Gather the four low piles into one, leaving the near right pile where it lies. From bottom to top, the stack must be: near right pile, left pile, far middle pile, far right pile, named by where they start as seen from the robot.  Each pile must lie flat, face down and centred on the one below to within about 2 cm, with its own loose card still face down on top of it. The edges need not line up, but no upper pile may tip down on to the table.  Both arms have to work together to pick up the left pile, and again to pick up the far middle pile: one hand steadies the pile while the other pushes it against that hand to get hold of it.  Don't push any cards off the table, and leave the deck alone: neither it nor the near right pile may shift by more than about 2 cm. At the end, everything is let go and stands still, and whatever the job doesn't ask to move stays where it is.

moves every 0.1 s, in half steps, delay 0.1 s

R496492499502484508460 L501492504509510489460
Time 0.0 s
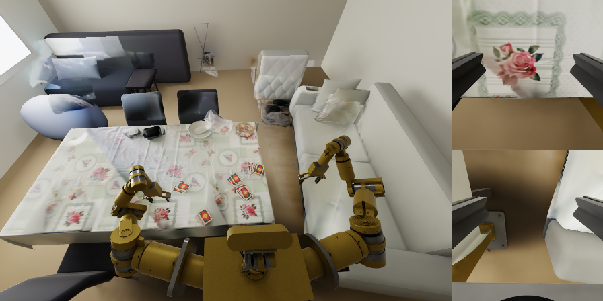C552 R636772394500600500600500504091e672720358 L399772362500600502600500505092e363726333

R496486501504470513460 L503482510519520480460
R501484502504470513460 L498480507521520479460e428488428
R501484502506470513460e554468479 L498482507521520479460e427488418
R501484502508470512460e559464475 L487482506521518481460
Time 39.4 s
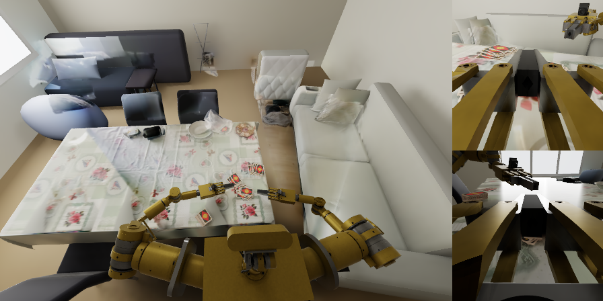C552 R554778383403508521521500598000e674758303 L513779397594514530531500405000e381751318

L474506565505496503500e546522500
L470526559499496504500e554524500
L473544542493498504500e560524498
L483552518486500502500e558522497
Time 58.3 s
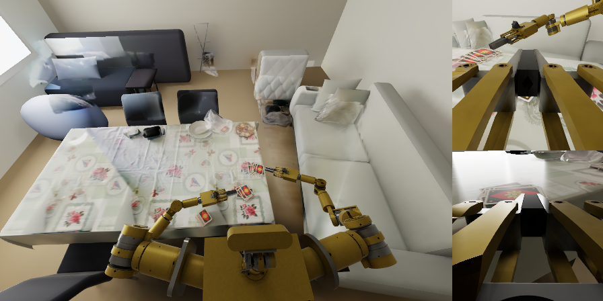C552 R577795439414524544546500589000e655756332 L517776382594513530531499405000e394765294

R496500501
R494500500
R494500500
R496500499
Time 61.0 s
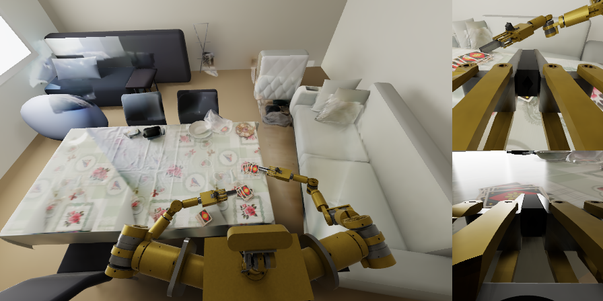C552 R564795440414524544546500589000e648757333 L517776382594513530531499405000e394765294

R476498503
R474498504
R484498503
R484498501
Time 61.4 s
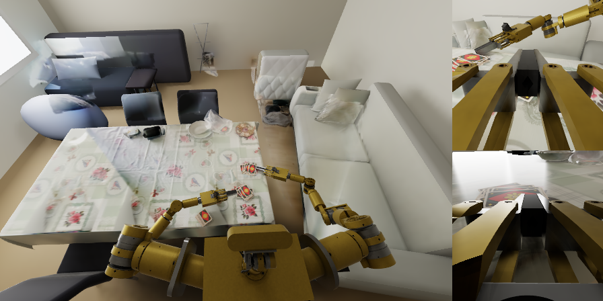C552 R559795441413524544546500589000e645757334 L517776382594513530531499405000e394765294

R480500502
R484498501
R486498502
R484500503
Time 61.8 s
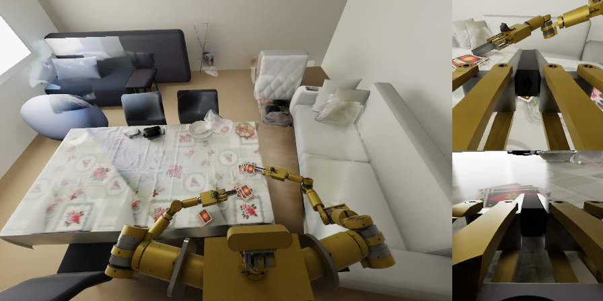C552 R556795441413524544546500589000e643757334 L517776382594513530531499405000e394765294

R486498502
R488498502
R488500502
R488498502
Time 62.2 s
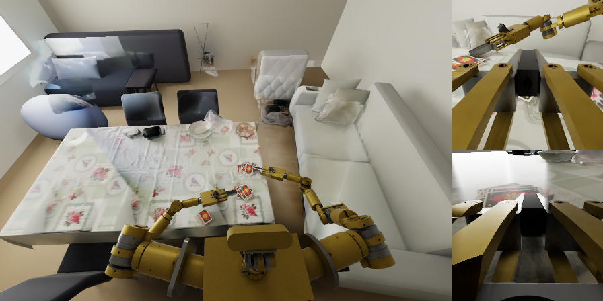C552 R553795442413524544546501589000e641757334 L517776382594513530531499405000e394765294

R490498501
R490500501
R490500501
R492498502
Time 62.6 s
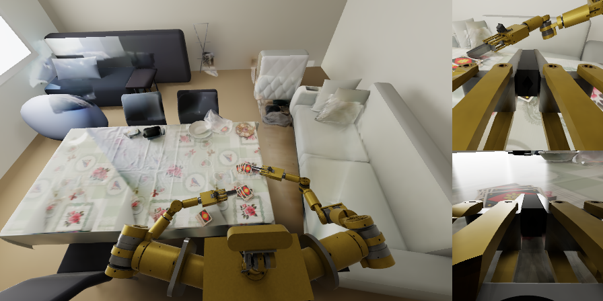C552 R551795442413524544546501589000e640757335 L517776382594513530531499405000e394765294

R492500502
R492500502
R494498500
R496498499
